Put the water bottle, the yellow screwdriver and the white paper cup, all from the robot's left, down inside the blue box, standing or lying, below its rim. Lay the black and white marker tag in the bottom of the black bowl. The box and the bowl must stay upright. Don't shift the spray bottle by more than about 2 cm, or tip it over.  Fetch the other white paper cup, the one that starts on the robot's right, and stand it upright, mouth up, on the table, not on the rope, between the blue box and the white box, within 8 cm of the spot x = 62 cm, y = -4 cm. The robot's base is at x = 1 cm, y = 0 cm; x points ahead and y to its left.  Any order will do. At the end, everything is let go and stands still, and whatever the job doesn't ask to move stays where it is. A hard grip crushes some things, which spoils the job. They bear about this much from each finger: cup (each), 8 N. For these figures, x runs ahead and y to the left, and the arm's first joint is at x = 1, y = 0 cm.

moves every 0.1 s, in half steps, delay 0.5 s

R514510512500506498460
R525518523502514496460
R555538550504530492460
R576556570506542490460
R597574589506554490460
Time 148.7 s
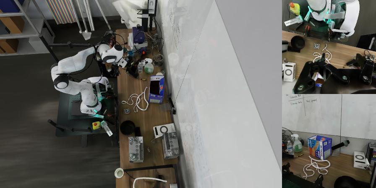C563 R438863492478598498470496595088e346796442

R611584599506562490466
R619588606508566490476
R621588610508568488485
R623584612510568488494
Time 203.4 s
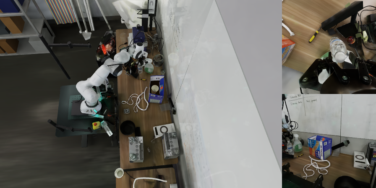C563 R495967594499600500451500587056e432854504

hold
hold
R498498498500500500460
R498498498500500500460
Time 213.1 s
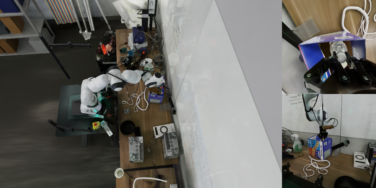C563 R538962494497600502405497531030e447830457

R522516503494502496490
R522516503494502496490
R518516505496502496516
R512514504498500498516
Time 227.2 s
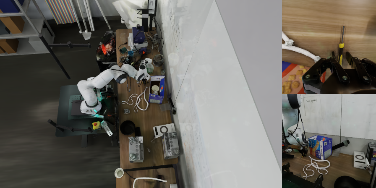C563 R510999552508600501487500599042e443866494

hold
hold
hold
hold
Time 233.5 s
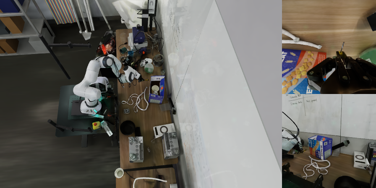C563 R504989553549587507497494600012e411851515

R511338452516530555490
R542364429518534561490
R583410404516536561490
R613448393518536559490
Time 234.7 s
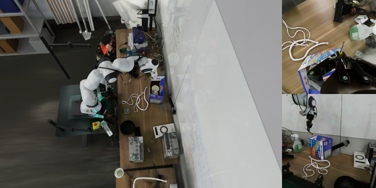C563 R525930527483595527550485585012e435817465

R512504504498506510490
R508502498496506510490
R506504494496508508490
R506508492496508508490
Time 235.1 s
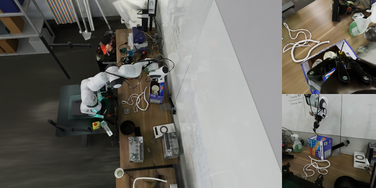C563 R535932521474591533556486582012e445828462

R506508492496508506490
R506508492496506504490
R504504492
R502500494
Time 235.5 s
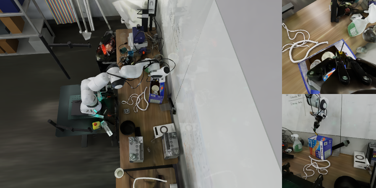C563 R536931523473590534556486582012e446831462

R500498496
hold
hold
hold
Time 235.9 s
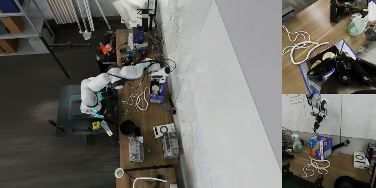C563 R536933522472590534559489580012e447833462

R496500498
hold
hold
hold
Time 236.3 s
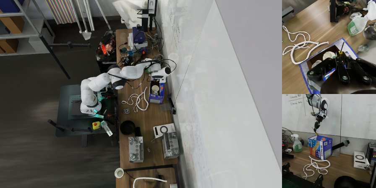C563 R537932522472590534560489580012e448833462

hold
hold
hold
hold
hold
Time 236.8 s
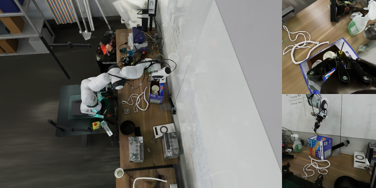C563 R537933522472590533559489580012e448833463

R502518496498502500490
R504538498498506502490
R510568498496508502490
R518592503496512502490
R522610507496510500490
R524616509498508498490
R526614511
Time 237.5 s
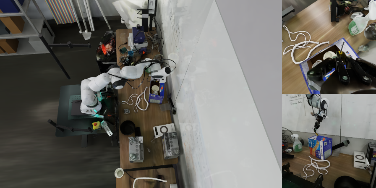C563 R536934521471590532560490580012e448834463

R528608511
R528602511
R528602511
R528596511502500494490
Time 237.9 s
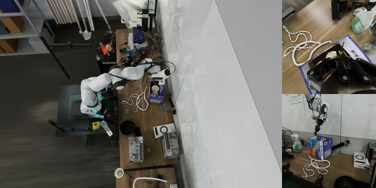C563 R535946520470590531563494578012e450838464

R526592511504500494490
R524584511504498494490
R522576509504498494490
R522570509504498494490
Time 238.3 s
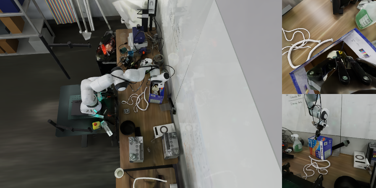C563 R535960520470591530564495577012e453846465

R520566509504498494490
R520562509504498494490
R518558509504498494490
R520550509504498494490
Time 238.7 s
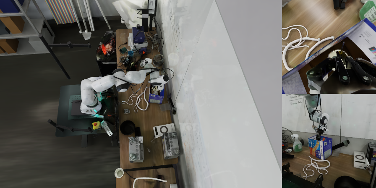C563 R535971520470591530565496576012e454853465

R520544509506498494490
R520534511506498494490
R520526511506498494490
R520520511504500494490
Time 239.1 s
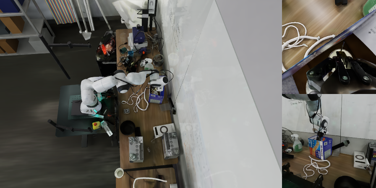C563 R535978520470591530564496576012e455858466

R520516511504500494490
R520514511504500494490
R518516509504500494490
R514514508504500496514
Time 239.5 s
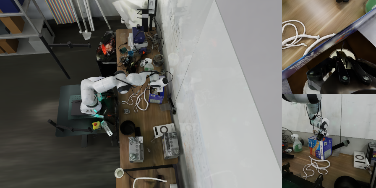C563 R534982519470591530564496577012e456861466

R510512506504500498510
R506506506504500500510
R504502504
hold
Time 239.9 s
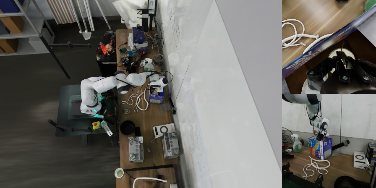C563 R536982520472591530564494577012e456862466

R498496500
R496494498
R496496498
R494496498
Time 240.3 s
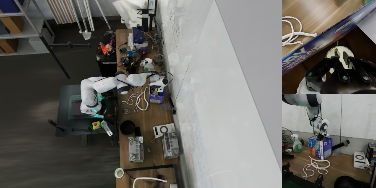C563 R537984521473591531564493577022e456864466

R494496498
R494496498
R494498498
R492498500
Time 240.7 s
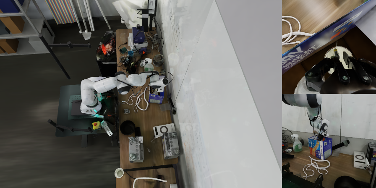C563 R538984521473591532564492576022e456865466

R494498500
R496498500
R496498500
hold
hold
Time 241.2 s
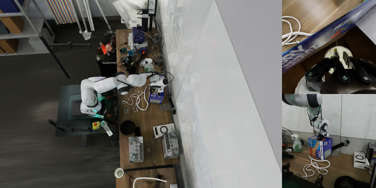C563 R538984521473591532564492576022e456865466

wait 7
R500478500
R502458500
R504424502
R506398502
R502366500
R500344498
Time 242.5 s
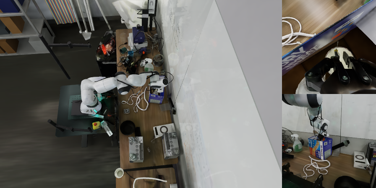C563 R537984521472591532564493576022e456864466

R484334488496506502500
R471330477494508500500
R430372444488518500500
R392416417484526498500
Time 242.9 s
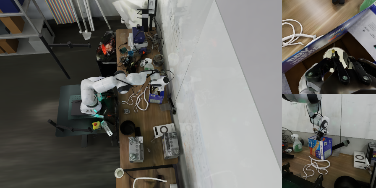C563 R539972522473591532563491577022e455856465

R363464392480534495540
R342498375476538495540
R310528364474540499540
R288548361474540501540
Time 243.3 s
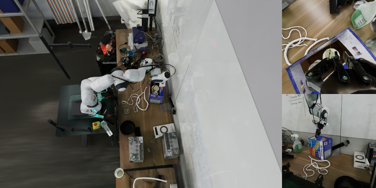C563 R538947520474591532564492576022e450839463

R282556363474540501540
R288550365474540499534
R312538372476540495525
R345522383476540489516
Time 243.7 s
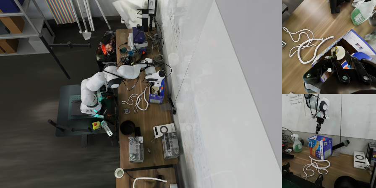C563 R528937507484595529575492566042e437818458

R371528394478536485508
R387544403478534483500
R403572415480530483500
R416594423480526485500
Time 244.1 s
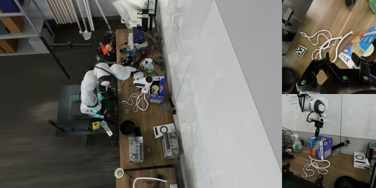C563 R497947487485597519586503551077e422804455

R434616436484522488500
R452634447486522488500
R467654455488520490500
R477670461490516492500
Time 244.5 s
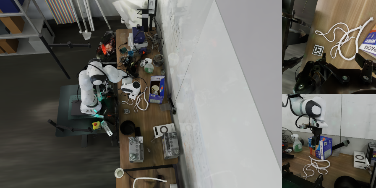C563 R475955469491599512594504535084e414799453

R491662472492512494500
R501652482496510494500
R518620497498506492500
R530590507500504492500
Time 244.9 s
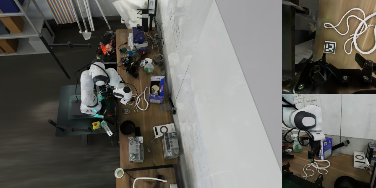C563 R460971458496600504597503523084e423804452

R540558515502502492500
R543536519504500492500
R545522519504500490500
R545516519504500490500
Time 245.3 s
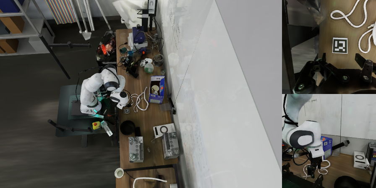C563 R452990451496600499598504517084e440819450

R541514517504500492500
R539514517504498492500
R534514515504498494500
R522514511
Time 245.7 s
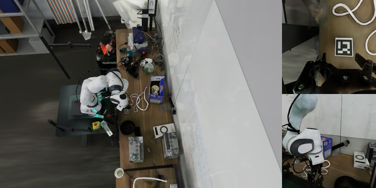C563 R451995451496600499599504516084e446827449

R510510506
R502506502
hold
R498496502
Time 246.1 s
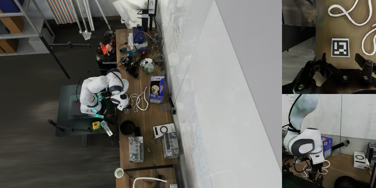C563 R455996452499600500599501517084e447828448

R498494500
R500494500
R500494500
R498494500
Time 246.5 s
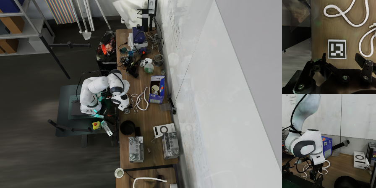C563 R457998453500600501599500517084e448830448

R498494500
R498494500
R498494500
R496510498
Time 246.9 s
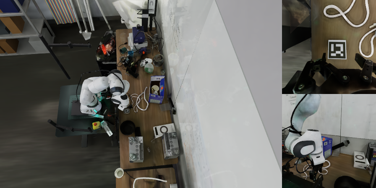C563 R457998453500600501599500516084e448831448

R494524498498502500500
R492542496
R490560496
R494570496
R498574496
R500568494
R502562492
R504552492
R504546492
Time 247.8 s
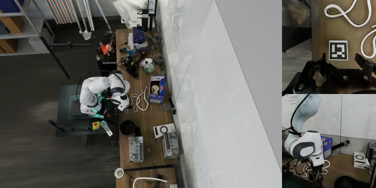C563 R455999454500600501599500516084e450834448

R504536492
R502528490
R500522490
R500520490
